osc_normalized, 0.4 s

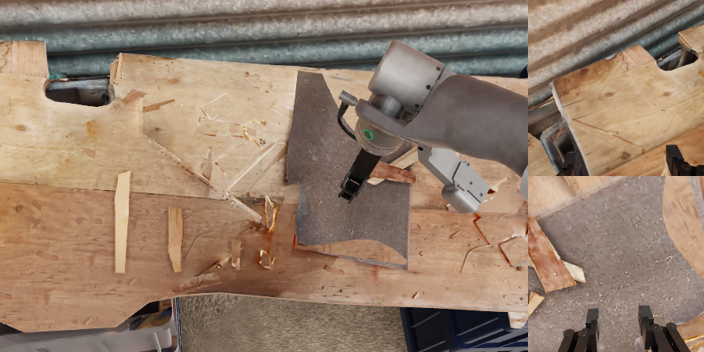R 479 -215 43, -1 1 -100, -86 52 1, 33. L 467 411 197, 74 -36 -57, -43 -90 1, 72. Camera 150 -2 845, 38 -10 -92, -4 -99 10

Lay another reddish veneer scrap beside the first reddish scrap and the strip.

[0.088, -0.174, -0.014, 0.015, -0.006, 0.269, 0.07, 0.000, 0.000, 0.000, 0.000, 0.000, 0.000, -1.00]
